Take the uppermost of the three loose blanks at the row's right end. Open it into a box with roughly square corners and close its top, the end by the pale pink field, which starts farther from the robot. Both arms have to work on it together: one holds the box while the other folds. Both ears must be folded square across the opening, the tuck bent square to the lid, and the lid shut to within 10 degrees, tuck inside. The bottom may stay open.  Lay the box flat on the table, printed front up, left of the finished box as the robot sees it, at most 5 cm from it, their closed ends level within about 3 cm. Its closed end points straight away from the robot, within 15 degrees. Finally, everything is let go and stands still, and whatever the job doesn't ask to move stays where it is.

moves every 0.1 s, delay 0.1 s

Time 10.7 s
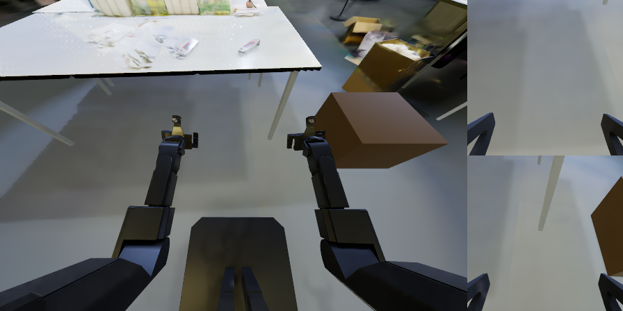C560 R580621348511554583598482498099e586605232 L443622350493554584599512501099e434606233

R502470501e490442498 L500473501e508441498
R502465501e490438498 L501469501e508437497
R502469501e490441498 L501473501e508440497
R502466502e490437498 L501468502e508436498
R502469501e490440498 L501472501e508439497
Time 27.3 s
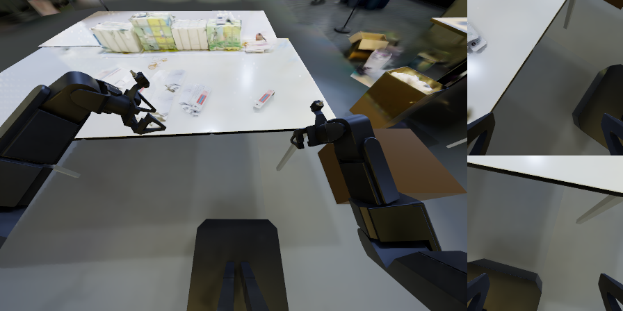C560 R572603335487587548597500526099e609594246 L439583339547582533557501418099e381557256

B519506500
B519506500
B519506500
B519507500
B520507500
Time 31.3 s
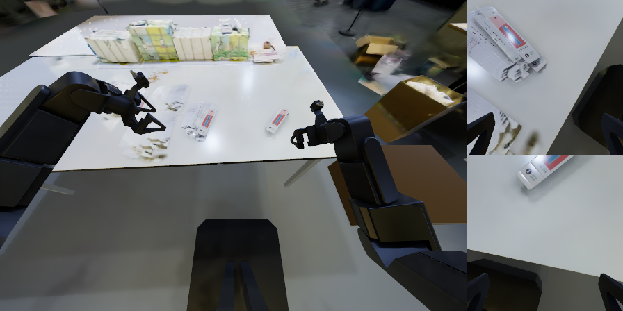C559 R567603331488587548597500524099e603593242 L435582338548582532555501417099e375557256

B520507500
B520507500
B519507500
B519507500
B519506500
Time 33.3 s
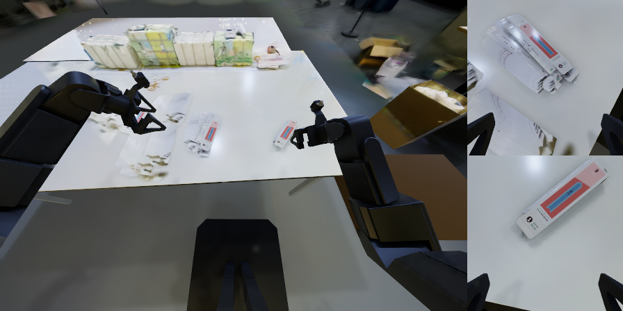C560 R568604331487587548597500526099e605594242 L435583336547582533557501418099e377558252

B519506500
B519507500
B520507500
B520507500
B520506500
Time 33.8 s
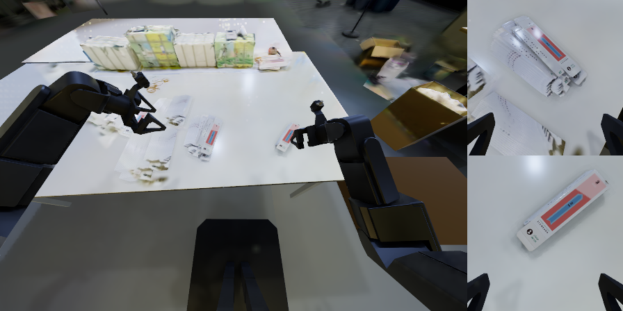C560 R573603329487587548597500526099e610594240 L440583334547582533557501418099e383557251

B520506500
B519506500
B519506500
B519506500
B519507501
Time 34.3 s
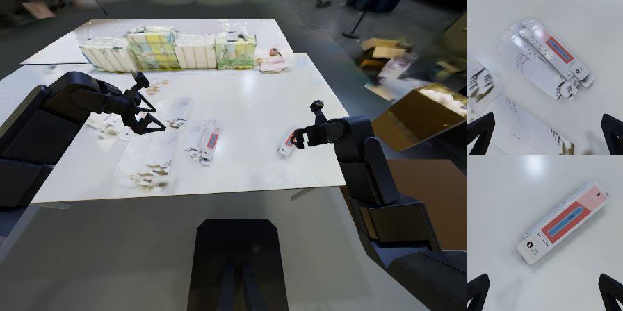C560 R570602335487587548596500526099e608593246 L437582339547582533557501418099e380556255

B520507500
B520507500
B520506500
B520506500
B520506500
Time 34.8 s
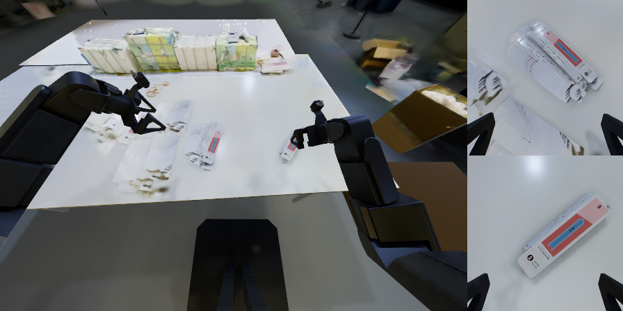C560 R567604330487587548597500525099e604594241 L435583336547582533556501417099e376558253

B519506500
B519506500
B519507500
B519507500
B520507500
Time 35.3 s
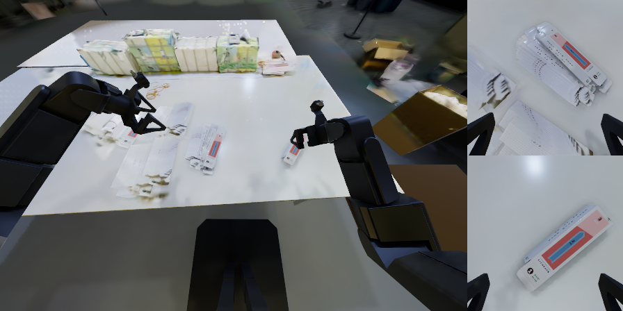C559 R568604332487587548597500526099e606595243 L436584337547582533557501418099e378558253

B520506500
B515505500
B510503500
B505502500
hold
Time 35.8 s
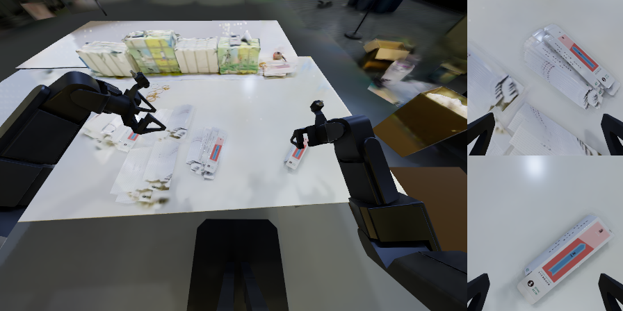C560 R569602330487587548597500526099e607592241 L437581335547582533557501418099e379556251

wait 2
R492500499499501501500
R485502499497502502500
R471503499496502504500e493500517
R457503501495502505500e493497526
R460502500495500503500
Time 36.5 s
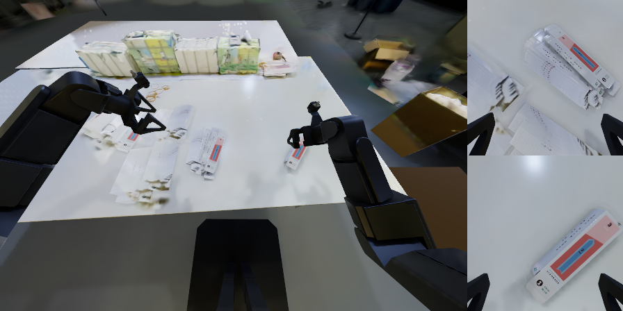C560 R564604329487589544598505520099e605592245 L437581335547582533557501418099e379556251

R462501500496501503495
R459503499495502505495e499486534
R456504499494501504500e497484539
R472501501497500501500
R475502500497500501500
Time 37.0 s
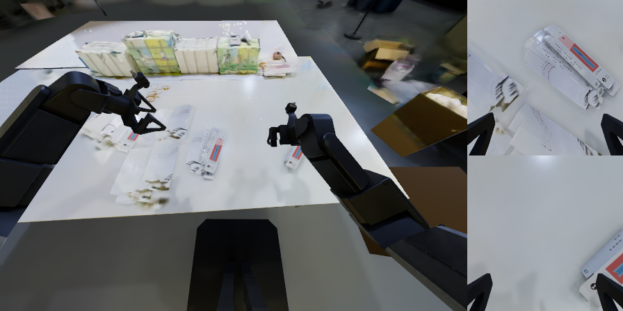C560 R545605329482591536598514515094e603588259 L437581335547582533557501418099e379556251

R467506499494503504500e487492527
R457507499493502504500e481490535
R468500502497500502500
R470502500496501502495
R466506499494503503495e478497522
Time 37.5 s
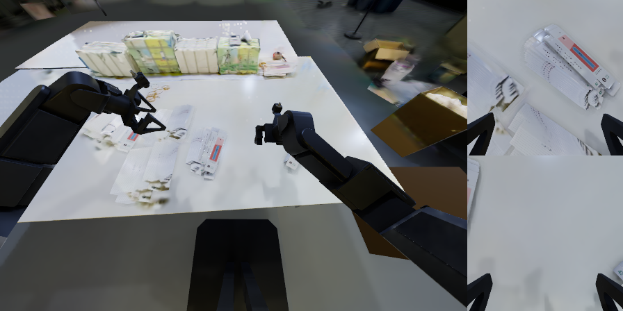C560 R533607328480593530598519508093e598584270 L437581335547582533557501418099e379556251

R456506500494502504500
R469500502497501503500
R471503499496502503500e481495517
R467505499495503503500e478492521
R461504502495502503500
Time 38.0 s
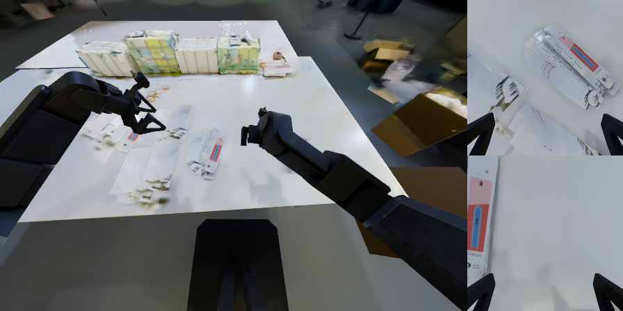C560 R519610327475594522597526499089e588584278 L437581335547582533557501418099e379556251

R468501500496501503500
R468503497495502503500
R467504499495503503500e475493516
R461505501494504504500e470492518
R470499502498501502500
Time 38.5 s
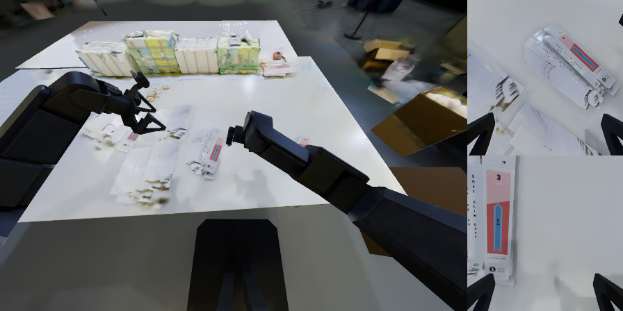C560 R505613326471595514595531490089e577583284 L437581335547582533557501418099e379556251

R469501499496501503494
R467505499494503503494
R460507499492504504500e465497507
R468502498495502504500e476495508
R478503503498502501500
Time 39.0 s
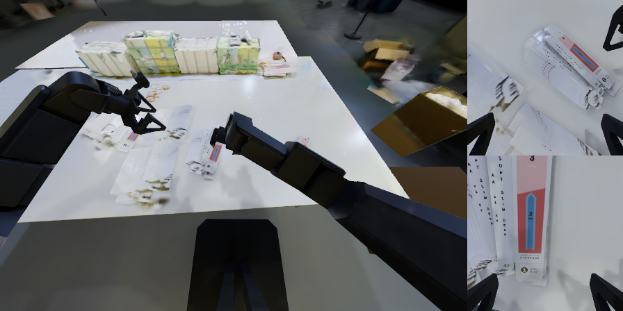C560 R490616325466594507592535484083e565583287 L437581335547582533557501418099e379556251

R479506503498503501500
R476511499496503502500
R476504496496501503500
R485510495497500502500e488501498
R491512499
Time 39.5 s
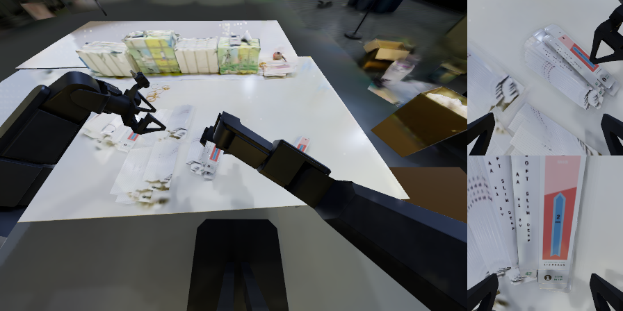C560 R479618327463593505591537480083e556583288 L437581335547582533557501418099e379556251

R493511499
R494510498498501499500
R492508497
R491504498
R493505497
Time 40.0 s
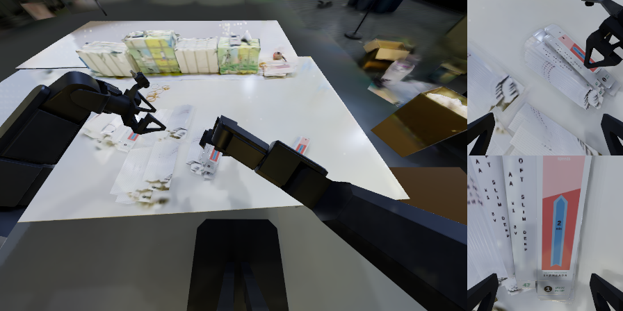C560 R478622327464593505591536479083e554583287 L437581335547582533557501418099e379556251

R493507497
R493507497
R493504497
R494501497
R495499497
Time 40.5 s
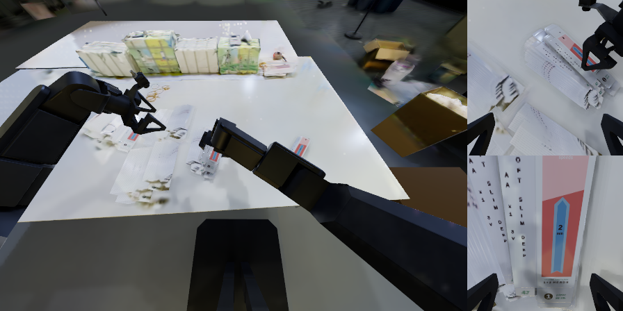C560 R477625327464593505591536479083e553584286 L437581335547582533557501418099e379556251

R495499497
R495499497
R495499497
R495500497
R498500498
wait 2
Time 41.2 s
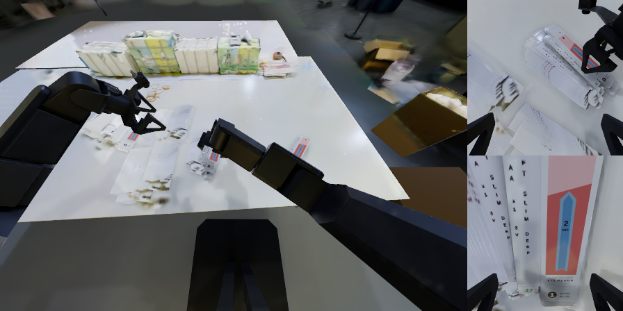C560 R476625327463593504591536479083e552585285 L437581335547582533557501418099e379556251

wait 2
R499502500
R499504500501501501500
R498507499
R497508498
R497507499
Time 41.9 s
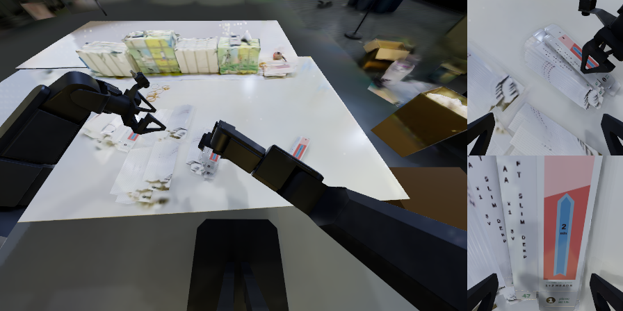C560 R476627327463593505590537479083e552586284 L437581335547582533557501418099e379556251

R498504500
R498504499500501500500
R498505499
R497503498
R498501499
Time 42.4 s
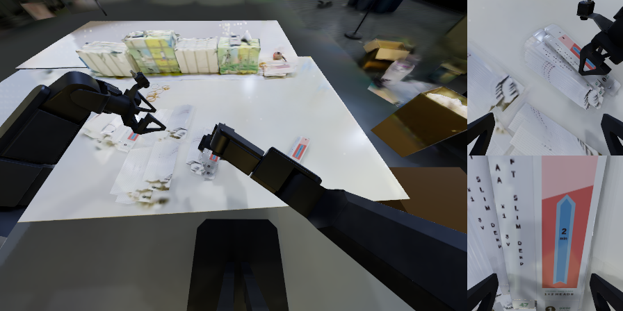C560 R475629326463593506590538478083e551587283 L437581335547582533557501418099e379556251

hold
R499499501
R499498501
R499498501
R499498500
R499498500
R499499501
hold
R499501500
R499502500
R499504501
R498505500
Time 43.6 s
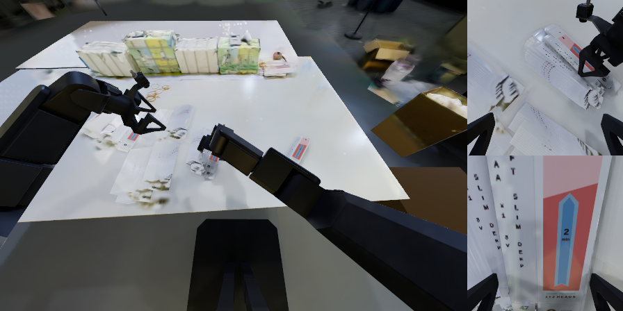C560 R474630327463593506590538478083e550587282 L437581335547582533557501418099e379556251

R499504499
R499502498
R500502498
R500502498
R500501498
R500501498
R500501498
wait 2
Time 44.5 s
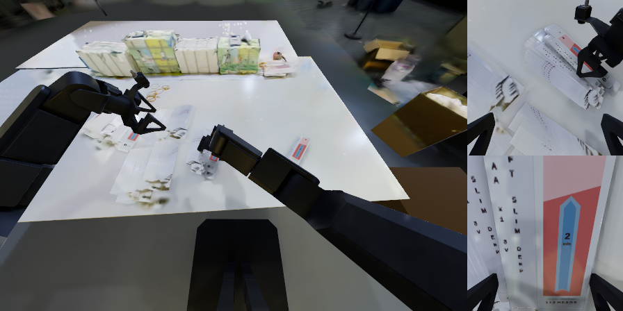C560 R474631327463593506590538478083e549587282 L437581335547582533557501418099e379556251

hold
hold
R500499500500500500484
R500500500500501500484
R500499500500500500491
R500499500500500500495
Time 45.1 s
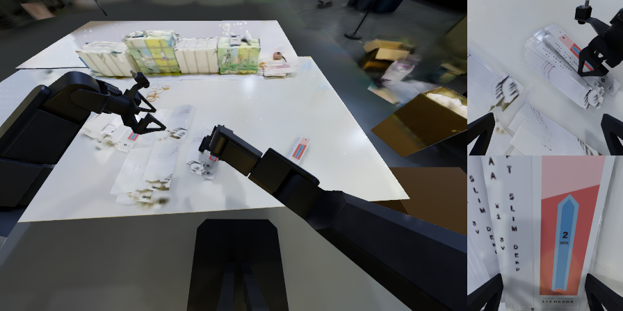C560 R474631327463593506590538478073e549588282 L437581335547582533557501418099e379556251

R500499500500500500495
R500499500500500500495
R500499500500500500505
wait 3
R501497500
R502495500
R504490500
R506486501
R503488502
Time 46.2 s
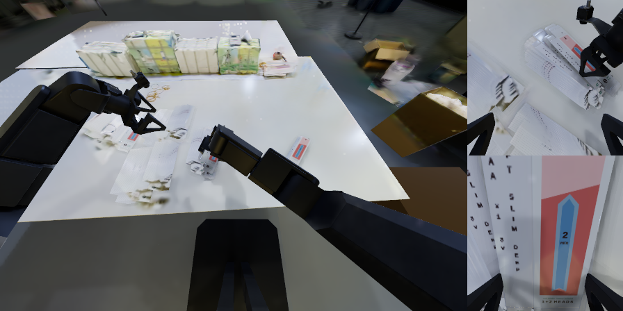C560 R474630325462592504589538476073e549588282 L437581335547582533557501418099e379556251

R505494505
R506497506
R505497505
R503498504
R501498501
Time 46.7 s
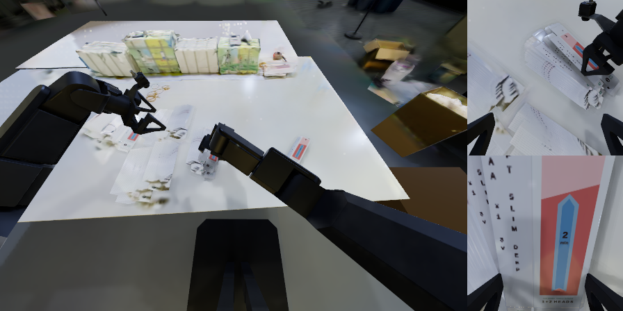C560 R475628326462592505589538476073e550587282 L437581335547582533557501418099e379556251

R500499501
hold
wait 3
R503495500502499501500 L502499500499501501500
R505489499504497502500 L504498500
R509480498508493504500 L510494500500502501500
